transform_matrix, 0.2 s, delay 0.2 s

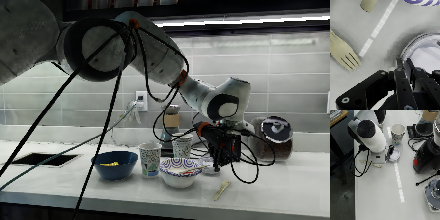R 780 102 30, 5 31 -95, 9 95 31, 10. Camera 213 -422 324, 54 84 -10, 84 -54 0
matrix: -0.994 0.093 0.052 0.780 0.105 0.946 0.306 0.102 -0.021 0.310 -0.951 0.030; gripper: 0.010

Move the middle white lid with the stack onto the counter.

matrix: -0.989 0.124 0.075 0.785 0.140 0.944 0.298 0.103 -0.034 0.305 -0.952 0.026; gripper: 0.000
